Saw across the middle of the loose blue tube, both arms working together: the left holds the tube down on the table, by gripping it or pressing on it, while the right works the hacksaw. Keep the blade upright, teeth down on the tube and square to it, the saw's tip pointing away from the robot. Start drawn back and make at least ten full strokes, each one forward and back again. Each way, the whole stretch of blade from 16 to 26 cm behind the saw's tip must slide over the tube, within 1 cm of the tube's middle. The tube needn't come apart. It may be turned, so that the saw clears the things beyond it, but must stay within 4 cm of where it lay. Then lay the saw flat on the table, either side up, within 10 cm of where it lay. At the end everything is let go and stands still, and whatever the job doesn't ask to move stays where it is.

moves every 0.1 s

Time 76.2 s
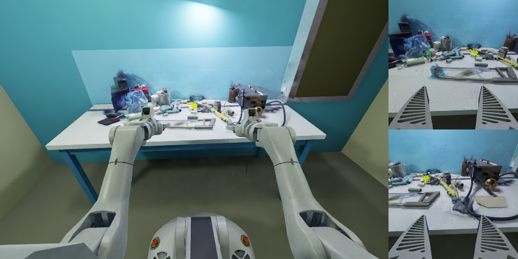C532 R562615438499545589600502500119e554590282 L452610439501542591600495501119e439589283 E500533

R495501493499496499500 L502499489499504501500 B500500498 E499501
R490502487498492498500 L503498479498508502500
R485505480496488498500 L504498469496512503491
R484507476495486497500 L504498464495514503491
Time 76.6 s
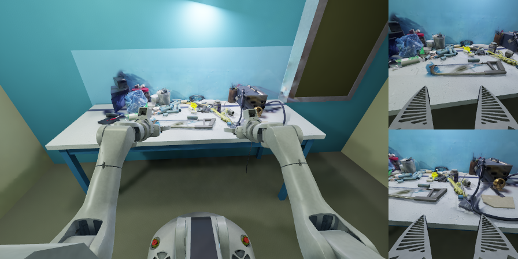C532 R557616432489548587599500512119e559592280 L454609430512545588599497488112e432589279 E500533

R488506479496489497500 L502498469496512503500
R488506479496489497488 L501498468497511503488
R484506477496487497488 L502498465496513503488
R488505479497488497495 L501498468496512503494
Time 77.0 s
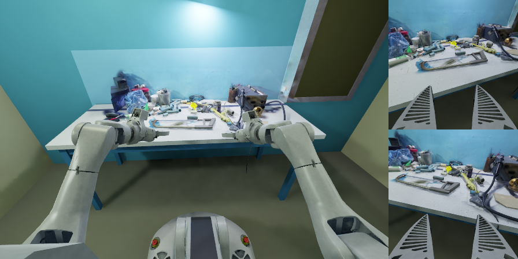C532 R552617424477552582596498529106e569593278 L456608418525551582596499471096e419586274 E500533

R488505478496488497491 L499498468497511504485
R485506476495487497491 L502497465496513504485
R488504480496488497495 L502498468496512503494
R488502481497488497490 L500497469497511503488
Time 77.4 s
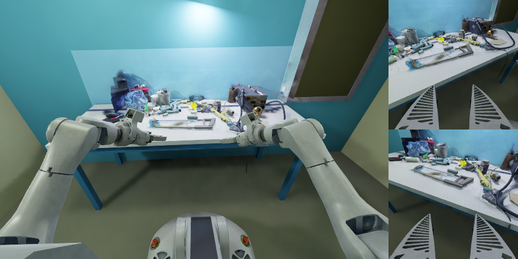C532 R546619415465558574589497545093e579592278 L457606405537555575589501455078e407581270 E500533

R486502478497487497490 L503498464496513503487
R488502481497488497495 L502499468496512503493
R488502481497488497490 L501498469497511504491
R485501480497487497490 L503496465497513504491
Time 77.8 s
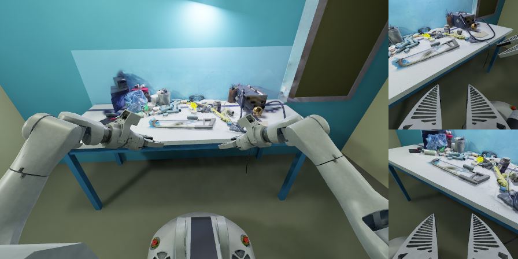C532 R540621406455563563580496560076e588589278 L459605392547561565580502440060e397573265 E500533

R488501482497489497495 L503497468497512503495e474471490
R488500482497488497492 L502497469496512503500e475469490
R485500479497486497492 L500497466496513504500
R489500483498489497500 L501497470497512504500
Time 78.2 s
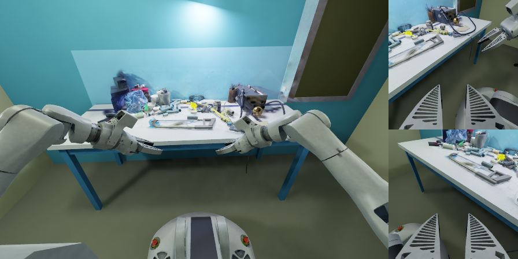C532 R534622398448568552568496573065e595585280 L461604379554566552569501427057e389562261 E500533

R489501483497489497493 L503498468497512503500
R485502479496487497493e518484510 L504496464496513503500
R489499483497488498500 L504498468496512503500
R490499482497487497500 L503498472497511503500
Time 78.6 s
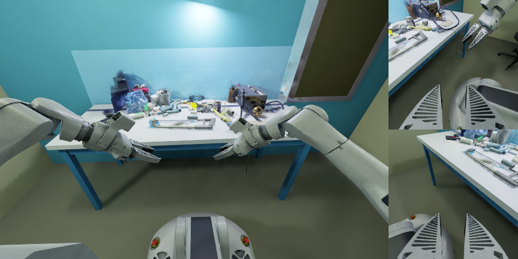C532 R528624389442572538554499584057e600579284 L462603366560570539555499417057e384553259 E500533

R483502475496484496500 L503497472497511503500e490472494
R482500473496482496500 L502498477498509502500e491473495
R484499476497483496500 L499499485499506502500
R492498489499490497500 L499501492499503501500
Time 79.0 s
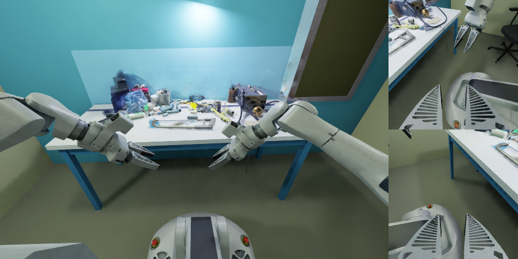C532 R520625377439577520533502594057e603574289 L463602358561573531546499411057e381545257 E500533

R492498491499492498500 L501499496
R490501486497490498500 L501499498
R490500486498490498500e505484514 Le498492499
R494498493499493498500e507485511 Le498492499
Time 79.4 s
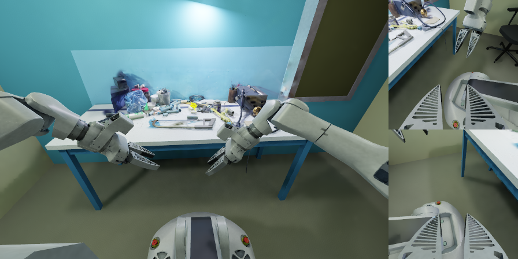C532 R516627371439579508520505598057e603571293 L464602358562573530546498411057e381544257 E500533

R498496498500495498500
R496497495499495499500
R495499494499495499500
R496500496500496499500e504490506
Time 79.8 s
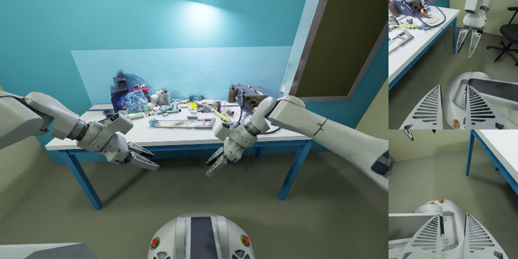C532 R514626368440580503514507599057e603568295 L463602358562573530546498411057e381543257 E500533

R496500496500497499500e506488506
R500497502
R499497501500498500500
R497500496499497500500
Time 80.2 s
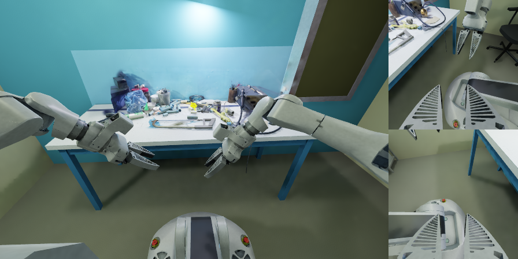C532 R513626367440580501511507599057e604565297 L463602358562573530546498411057e381543257 E500533

R496500495499497499500
R498500498e503492504
Re505492503
R502497505
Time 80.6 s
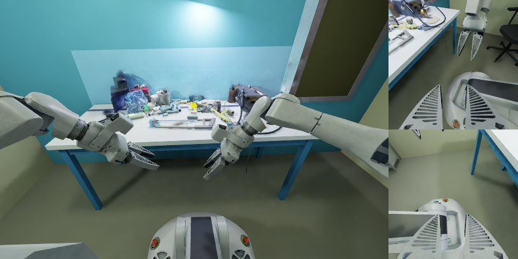C532 R512626366441581499509508599057e605563298 L463602358562573530546498411057e381543257 E500533

R501498502
hold
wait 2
Re508488503
Re515475506
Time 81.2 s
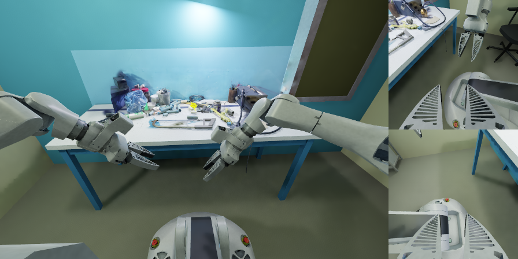C532 R512628364441581497508509599057e606560299 L463602358562573530546498411057e381543257 E500533

R503495508e517466508
R503495507e515463509
R503494509e515460509
R503491512502502501500e514456509
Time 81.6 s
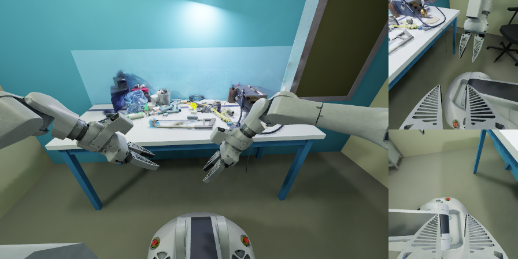C532 R511628363442581496506509599057e610550302 L463602358562573530546498411057e381543257 E500533

R503491512502503501500e512453509
R504494509501503501500e510450509
R505499504e509456507
R506500504
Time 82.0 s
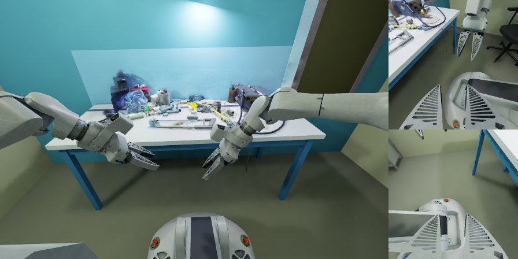C532 R511626365441581498506507600057e612541305 L463602358562573530546498411057e381543257 E500533

R506499505
R506504501499503500500e506475502
R506505499499503500500e506475502
R506500503500503500500
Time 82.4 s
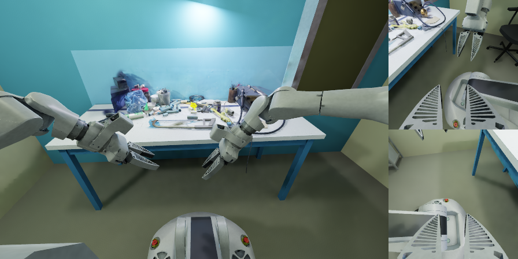C532 R511626365441581498506507600057e612538306 L463602358562573530546498411057e381543257 E500533

R507500504500503501500
R507504501499503501500
R508506500499503499500
R507507496
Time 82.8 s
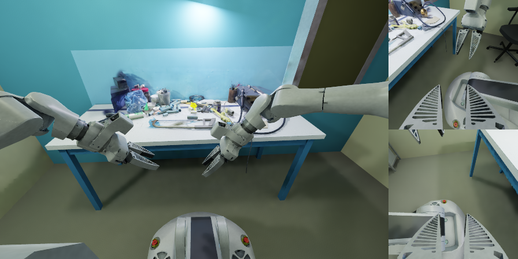C532 R511625367441580500508506599057e613535306 L463602358562573530546498411057e381543257 E500533

R505508494
R503506496
R502504498
R502502499
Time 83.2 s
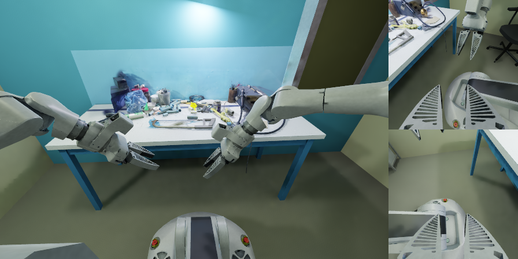C532 R512626366441581499508507599057e613534306 L463602358562573530546498411057e381543257 E500533

R501501499
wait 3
B505501500
B510501500
B515501500
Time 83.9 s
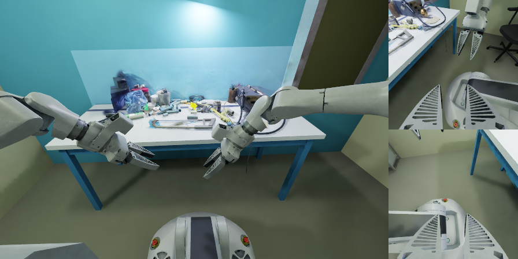C532 R512626366441581499509507599057e613534306 L463602358562573530546498411057e381543257 E500533

B519501500
B520502500
B521502500
B521502500
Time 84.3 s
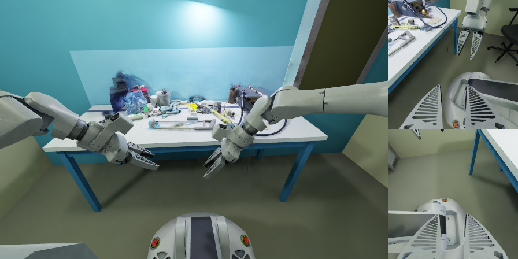C532 R511625367441581498507507600057e613533308 L462601358561573531547498412057e381542255 E500533

B521503500
B522503500
B522503500
B522503500
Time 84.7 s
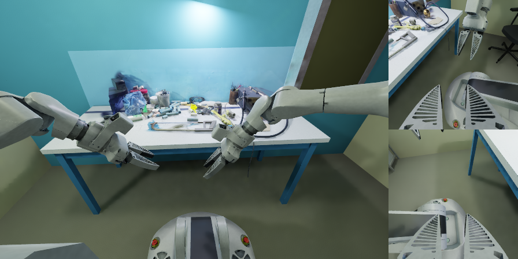C533 R511631366441581498506507600057e613538308 L462606357561573532548498412057e382547254 E500533

B522503500
B522503500
B521503500
B521504500
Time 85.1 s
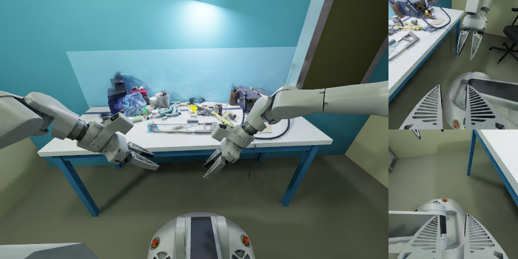C533 R511627369441581499508507599057e612535309 L462602361562573531546498411057e380543259 E500533

B521504500
B521504500
B522503500
B522503500
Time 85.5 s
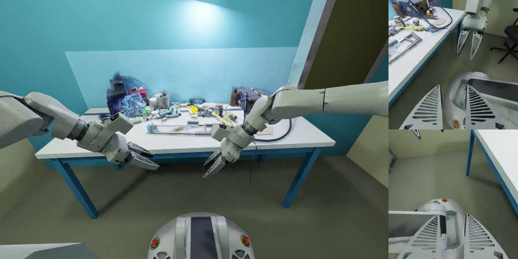C533 R514630367441581499508507599057e615538308 L465606358561573531547498412057e383547257 E500533

B522503499
B522503500
B522503500
B521504500
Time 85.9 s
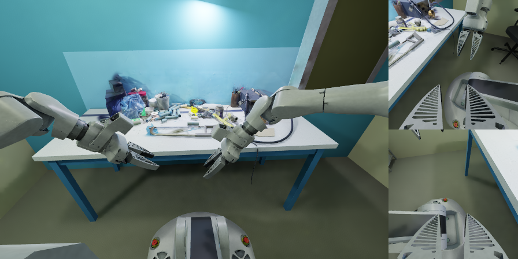C533 R511630366441581499508507599057e613538307 L463605358562573531546498411057e381546256 E500533

B521504500
B521504500
B521503500
B522503500
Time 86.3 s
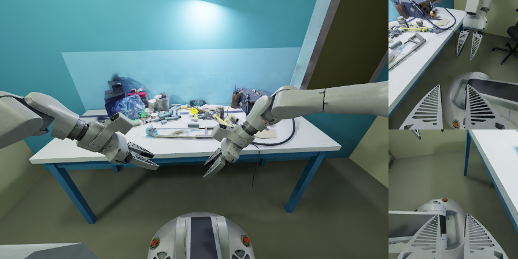C533 R510630366441581499508507599057e612538307 L462605357561573531547498411057e380546256 E500533

B522503500
B522503500
B522504500
B522504500
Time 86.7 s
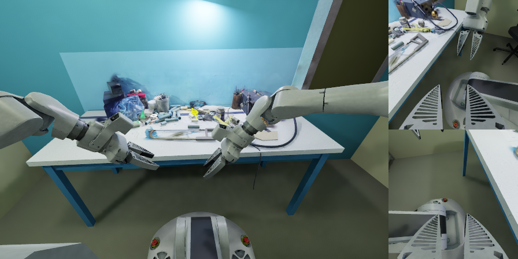C531 R510625368441581498507507599057e612533309 L461601358561573531547498412057e380542256 E500533

B521504500
B521503500
B521503500
B521503500
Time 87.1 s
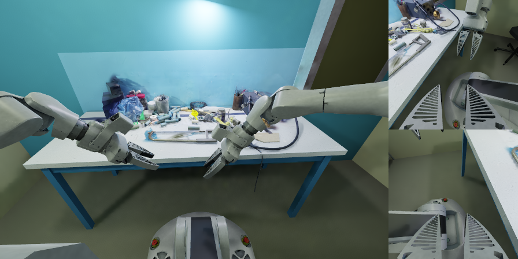C532 R509631370441581498506507600057e612539312 L461607360561573532548498412057e380548257 E500533

B522503500
B522503500
B522503500
B522504500
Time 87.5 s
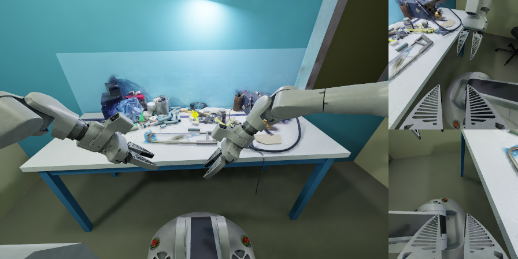C532 R511628364441581499508507599057e613536304 L462604355562573531546498411057e380545254 E500533

B522504500
B521504500
B521504500
B521503500
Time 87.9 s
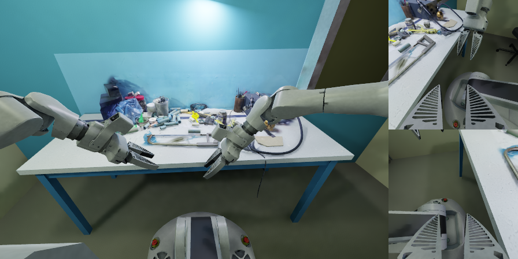C533 R511628365441581498507507599057e613536306 L462604356561573531547498412057e381545254 E500533

B521503500
B522503500
B522503500
B522503500
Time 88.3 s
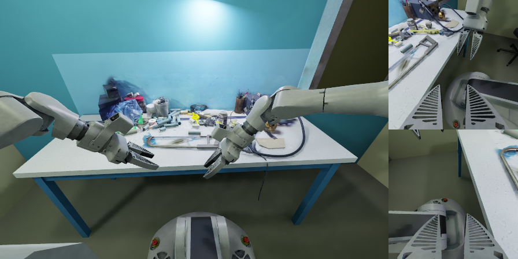C532 R511627368441581498507507600057e613534310 L462602359561573532547498412057e382543256 E500533

B522504500
B522504500
B521504500
B521503500
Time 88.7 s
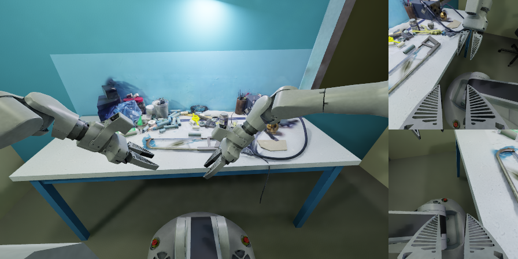C533 R508629365441581499508507599057e609537306 L459605357562573531546498411057e377546255 E500533

B521503500
B521503500
B522503500
B522503500
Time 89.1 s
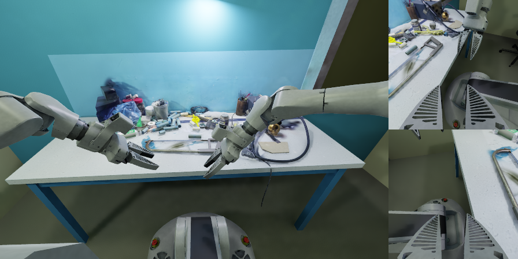C533 R509628368441581499508507599057e611536308 L460603359562573531546498411057e378544258 E500533

B522504500
B522504500
B522504500
B521503500
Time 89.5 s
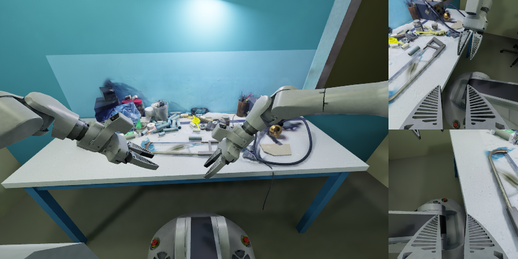C533 R511625363441581498507507600057e613533304 L462600353561573531547498412057e382541251 E500533

B521503500
B521503500
B521503500
B522504500
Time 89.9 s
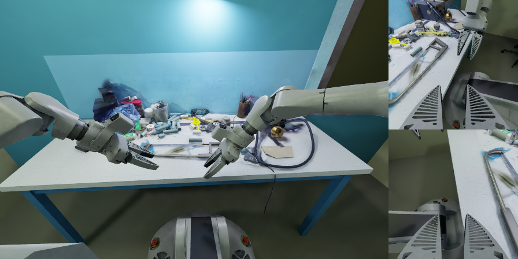C532 R514623368441581499508507599057e615531308 L465598359562573531546498411057e383540258 E500533

B522504500
B522504500
B522503500
B522503500
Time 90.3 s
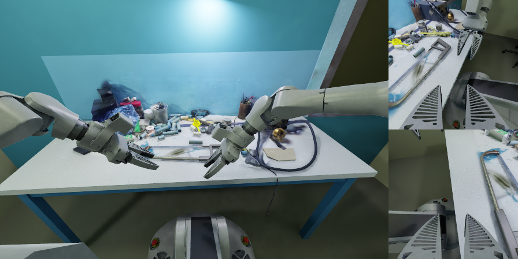C532 R510628368441581498507507600057e612536309 L461603358561573532547498412057e381544256 E500533

B521503500
B521503500
B521503500
B522504500
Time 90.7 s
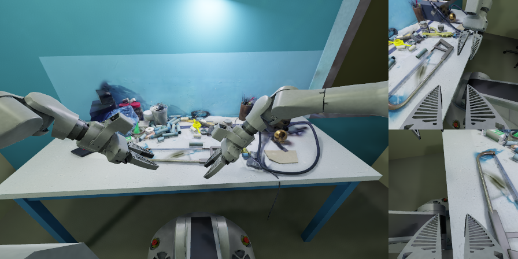C533 R509629366441581499508507599057e610536306 L460604358562573531546498411057e378545256 E500533

B522504500
B522504500
B522504500
B521503500
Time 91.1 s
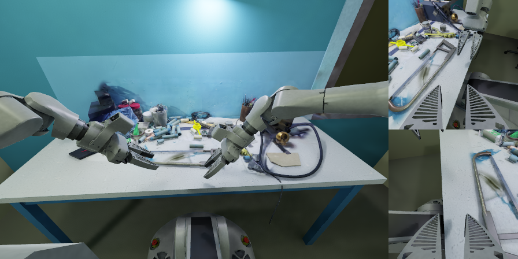C532 R511628366441581498507507599057e613536307 L462603357561573531547498412057e381544255 E500533

B521503500
B521503500
B522503500
B522503500
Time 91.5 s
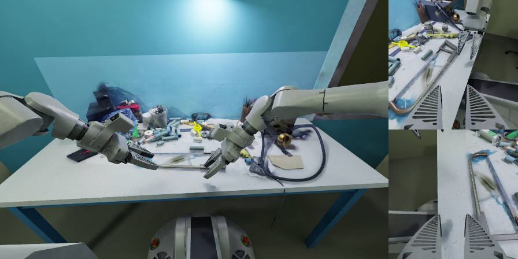C533 R510627366441581498507507599057e612535307 L461602356561573531547498412057e380543254 E500533

B522503500
B522504500
B521504500
B521504500
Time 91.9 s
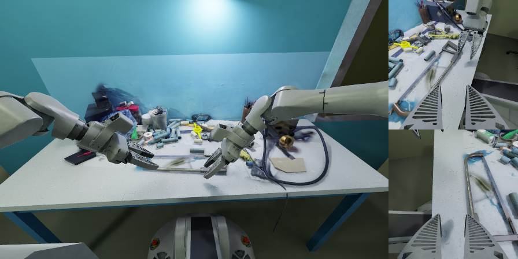C532 R511626368441581498507507599057e613534309 L462602358561573531547498412057e381543256 E500533

B521504500
B522503500
B522503500
B522503500
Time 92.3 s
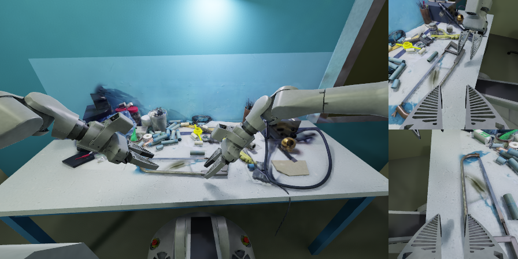C532 R506625369441581498507507599057e608533310 L457601360561573531547498412057e376542258 E500533

B522503500
B522503500
B521503500
B521504500
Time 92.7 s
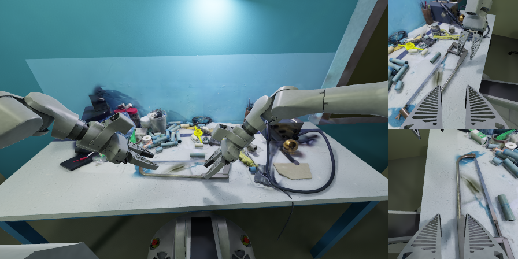C533 R511627366441581499508507599057e612535306 L462602357562573531546498411057e380543256 E500533

B516503500
B511503500
B507503500
hold
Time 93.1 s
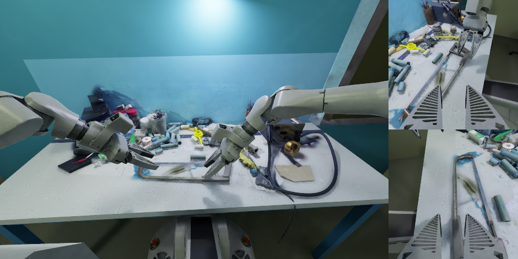C534 R509632364441581499508507599057e611539305 L460607356561573531547498412057e379548254 E500533

hold
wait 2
R500503501500500501491
R499505501500500501491
R499508501
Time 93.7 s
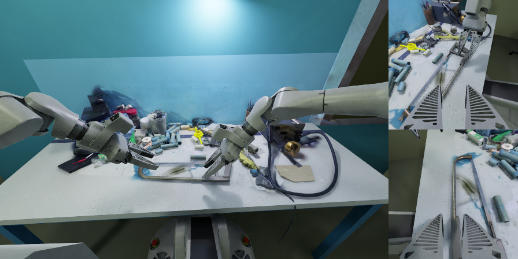C534 R509632365440580499508507599047e611540305 L461607355561573531547498412057e379548254 E500533

R499509500
R499509501
R500509501
R500509501
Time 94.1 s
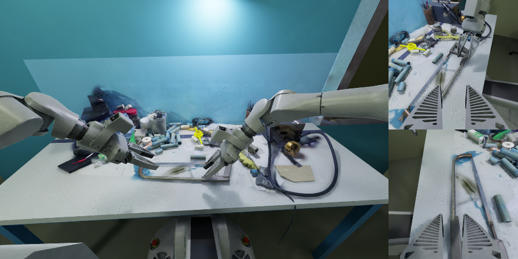C534 R509635365440580499508507599047e610541305 L461607355561573531547498412057e379548254 E500533

R499509500
R499509500
R500509500
R500509500
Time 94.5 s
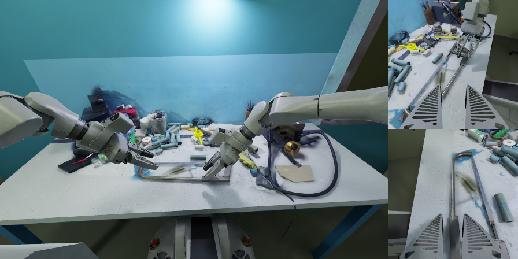C534 R509637366440580499508507599047e610542306 L461607355561573531547498412057e379548254 E500533

R499509500
R500509500
R500510500
R500510500
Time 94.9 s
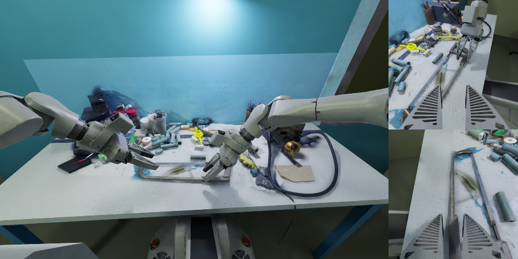C534 R508639366440580499508507599047e609544306 L461607355561573531547498412057e379548254 E500533

R500509500
R500509500
R500509499
R500509499
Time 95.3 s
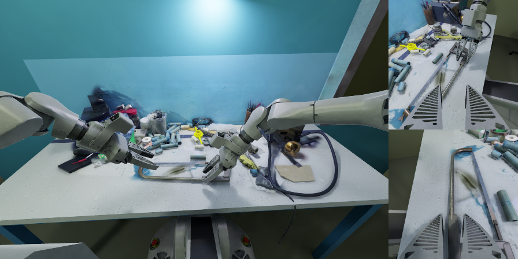C534 R508642366440580499508507599047e608545306 L461607355561573531547498412057e379548254 E500533

R500509500
R500508500
R500506499
R500505499
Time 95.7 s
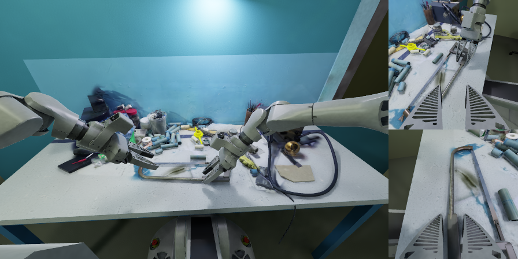C534 R508644366440580499508507599047e608546306 L461607355561573531547498412057e379548254 E500533

R500505499
R501505499
R501504500
R501504500
